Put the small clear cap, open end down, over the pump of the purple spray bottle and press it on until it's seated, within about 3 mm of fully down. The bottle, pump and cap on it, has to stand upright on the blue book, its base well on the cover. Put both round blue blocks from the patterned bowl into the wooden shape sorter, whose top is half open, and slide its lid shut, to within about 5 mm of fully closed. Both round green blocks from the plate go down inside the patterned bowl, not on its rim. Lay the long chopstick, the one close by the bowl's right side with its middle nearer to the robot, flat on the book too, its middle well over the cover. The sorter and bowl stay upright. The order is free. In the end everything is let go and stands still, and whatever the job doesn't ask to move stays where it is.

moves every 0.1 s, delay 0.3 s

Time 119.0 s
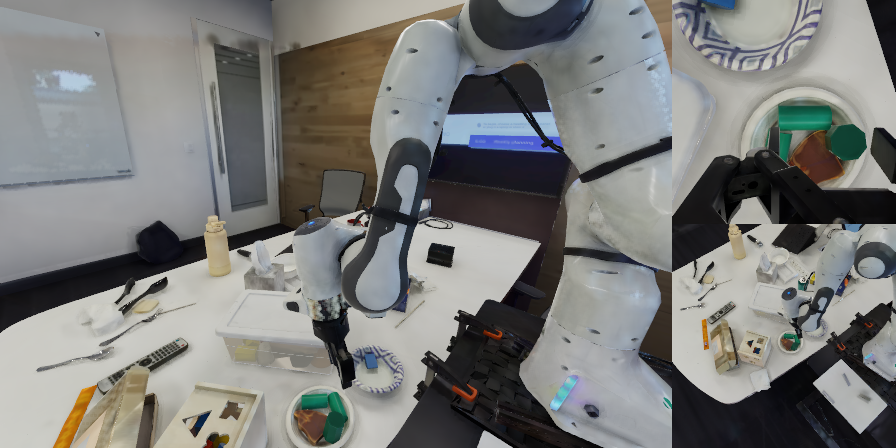C519 R506627364519598502535495406069e553464359

R497511502503501502500
R497509502502501502500
R497507503502501502500
R497507503502501502500
R497507502502501502500
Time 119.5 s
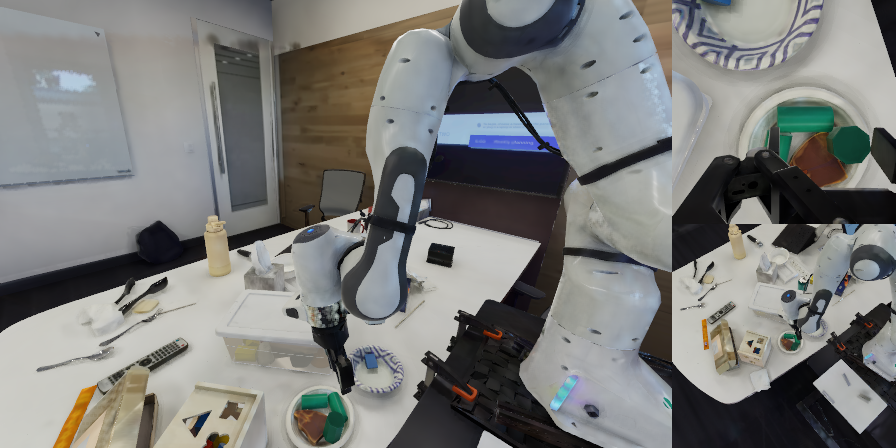C519 R506629364519598502534495406069e551466358

R498506502
R499505501
R499503500
hold
hold
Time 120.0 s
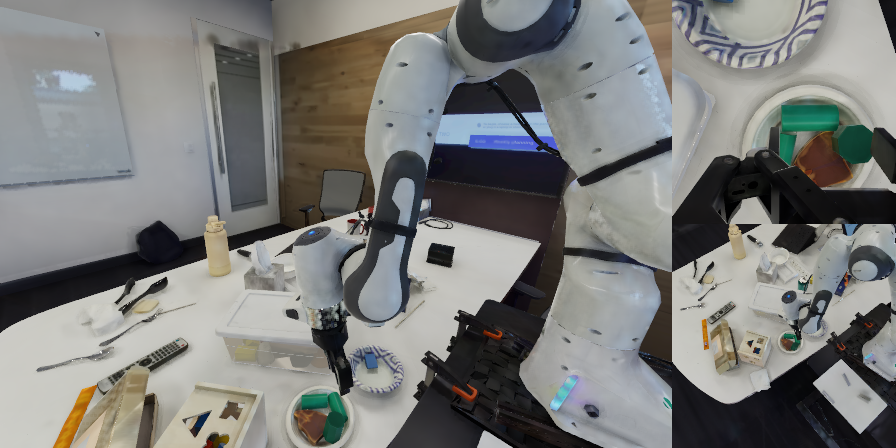C519 R505631364518598503534497406069e550466359

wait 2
R501498500
R501498500
R501498500
R501498500
R501498500
R504503501499499504500
R508507501498498509500
R513513502497498513500
R519518502496498516500
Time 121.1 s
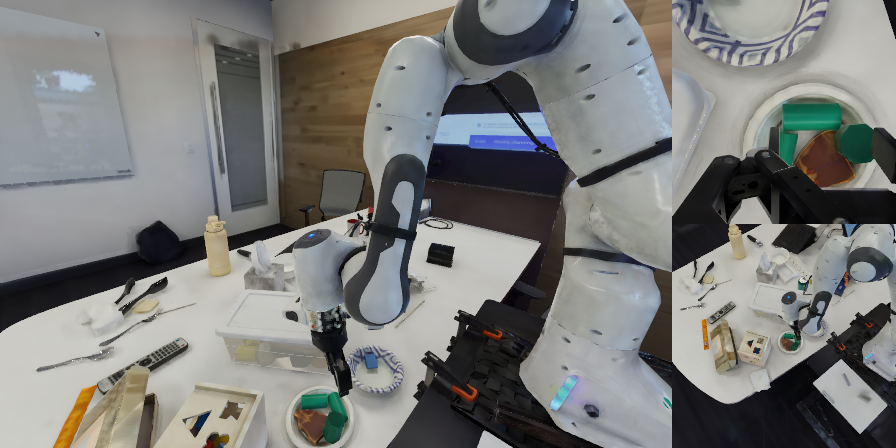C519 R504631364517599504534498406069e549467359

R516526501497499512500
R512530500498499507500
R505526499
R500523498
R497520499
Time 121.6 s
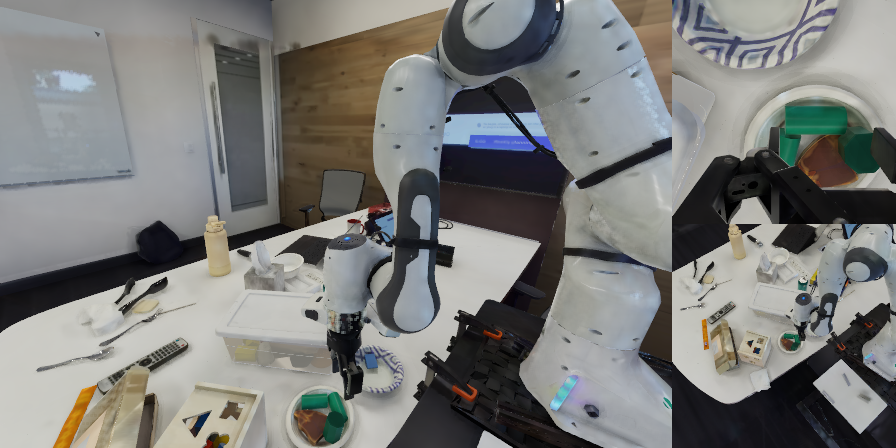C519 R508637365501600501535501406069e547470360

R496518501
R496517502
R497517502
R498516502
R498516502
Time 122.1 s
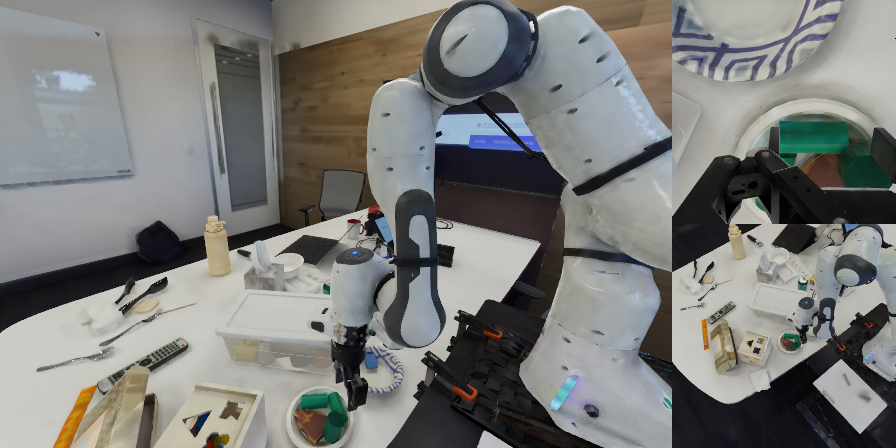C519 R509643364500600501536500407069e543476360

R498516502
R498513502
R499512501
R499513501
R499511501
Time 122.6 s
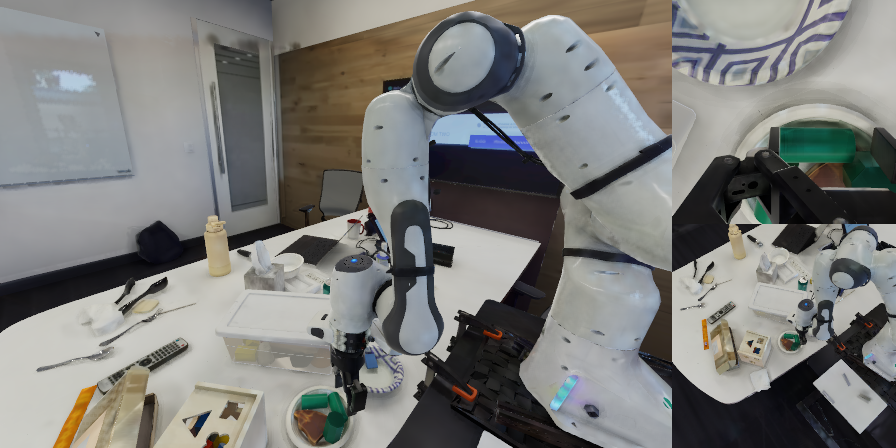C519 R509647365500600501536500407069e540479360

R499509501
R499507501
R499505501
R499504501
R499503501
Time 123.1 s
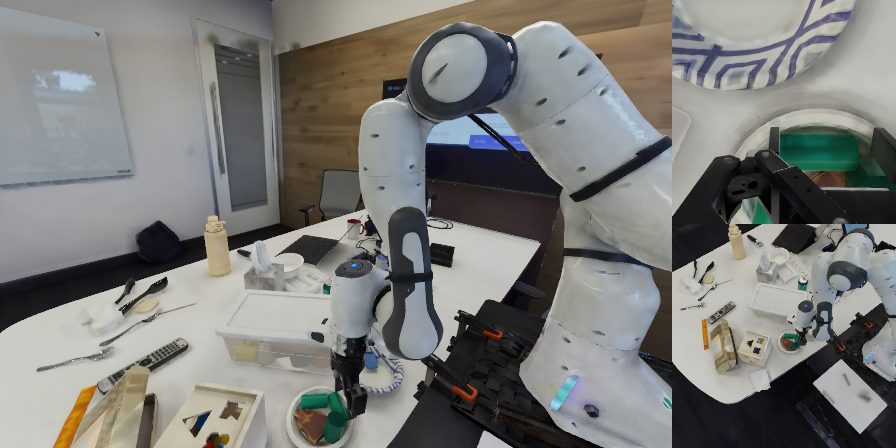C519 R509649365500600501536500407069e539481360

hold
hold
hold
hold
hold
